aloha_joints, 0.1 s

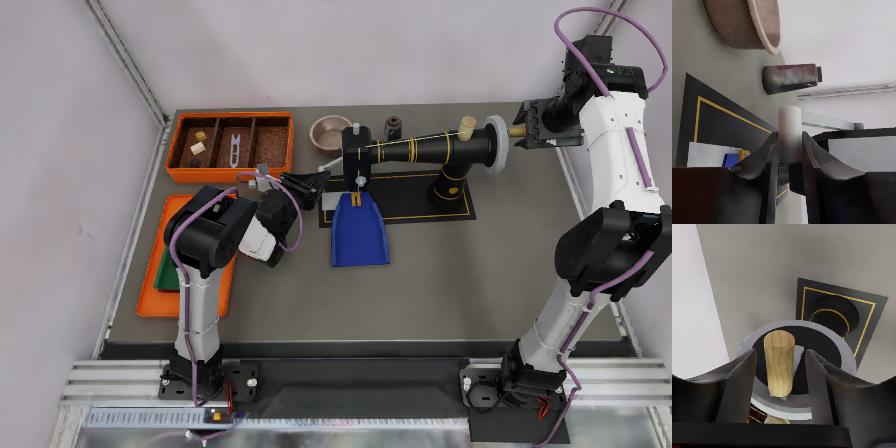R joints -8 111 119 -69 3 80, 468 -340 233, 45 -10 -89, -89 -5 -45, 41. L joints -22 126 46 77 0 -80, 469 83 81, 93 -37 -6, -1 -18 98, 17. Camera -100 10 858, 49 4 -87, 2 -100 -4
[-0.376, 2.195, 0.796, 1.347, 0.005, -1.394, 0.19, -0.131, 1.945, 2.078, -1.199, 0.053, 1.399, 0.45]

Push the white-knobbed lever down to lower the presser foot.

[-0.379, 2.225, 0.781, 1.306, 0.014, -1.423, 0.02, -0.131, 1.945, 2.078, -1.199, 0.053, 1.399, 0.43]
